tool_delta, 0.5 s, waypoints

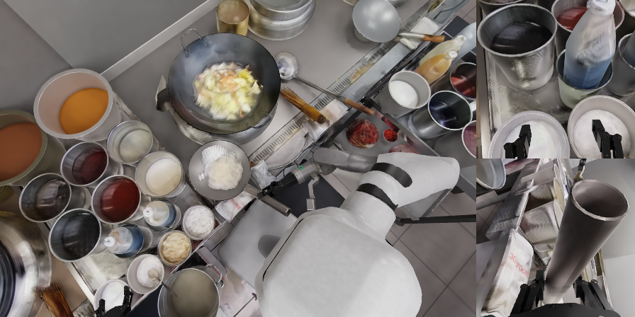R 87 898 108, -87 18 -46, -28 -94 18, 33. L -382 848 -204, -38 58 72, 88 -1 47, 72. Camera 1079, 0 96 27, 100 0 0

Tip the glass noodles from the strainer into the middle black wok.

R526576472503507502467
